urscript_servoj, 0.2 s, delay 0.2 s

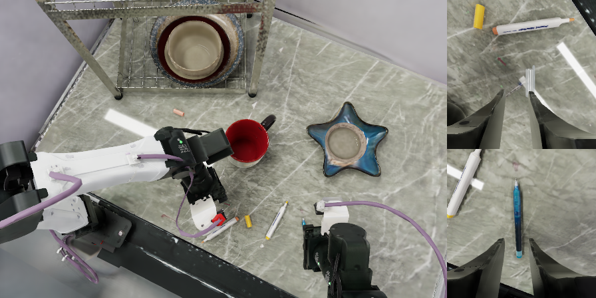R joints 25 60 29 -34 -2 -3, 183 -214 63, 40 22 -89, 49 -87 0, 31. L joints -41 96 57 -46 38 87, 178 52 65, -34 -52 -78, -78 62 -7, 30. Camera 153 -3 777, 20 11 -97, 43 -90 -1
servoj([0.4357, 1.0402, 0.5136, -0.5918, -0.0312, -0.0554]) # right
rq_move(164) # right
servoj([-0.7123, 1.6787, 1.0033, -0.8052, 0.6556, 1.5207]) # left
rq_move(169) # left

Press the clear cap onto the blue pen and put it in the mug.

rq_move(163) # right
servoj([-0.7022, 1.6952, 1.0014, -0.8782, 0.6776, 1.5260]) # left
rq_move(168) # left
